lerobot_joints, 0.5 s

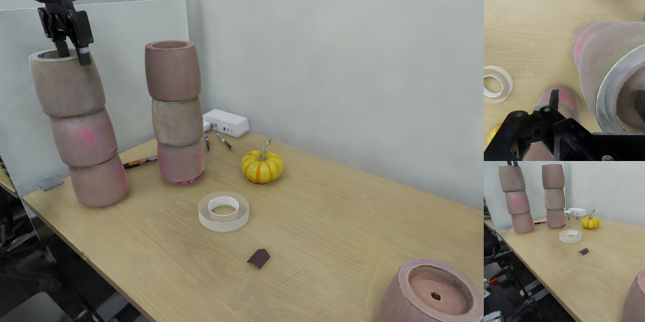R joints 8 -7 28 -104 3 99 35, 419 326 386, 1 0 -100, 0 100 0, 76. Camera 76 -368 556, 69 50 -52, 59 -81 0
{"j1.pos": 8.4, "j2.pos": -7.2, "j3.pos": 27.8, "j4.pos": -103.7, "j5.pos": 2.6, "j6.pos": 98.8, "j7.pos": 35.0, "grip.pos": 86}

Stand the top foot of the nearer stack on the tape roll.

{"j1.pos": 8.4, "j2.pos": -7.2, "j3.pos": 27.7, "j4.pos": -103.4, "j5.pos": 2.6, "j6.pos": 98.5, "j7.pos": 34.9, "grip.pos": 86}
